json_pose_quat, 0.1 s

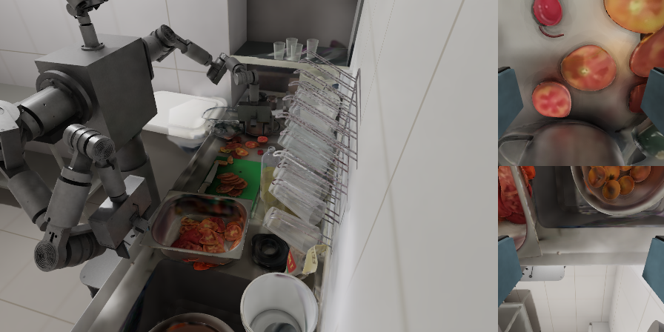R 314 -411 266, -1 -1 -100, -1 -100 1, 82. L 408 434 93, 1 -1 -100, -98 -19 -1, 82. Camera 726 -793 888, -21 75 -63, 96 27 0
{"right": {"position": [0.314, -0.411, 0.266], "rotation": [0.003, 1.000, -0.005, -0.005], "gripper": 0.082}, "left": {"position": [0.408, 0.434, 0.093], "rotation": [0.001, 0.773, -0.635, 0.007], "gripper": 0.082}}

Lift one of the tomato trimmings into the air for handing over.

{"right": {"rotation": [0.004, 1.000, -0.005, -0.005]}, "left": {"position": [0.401, 0.443, 0.078], "rotation": [-0.001, 0.738, -0.674, 0.001]}}
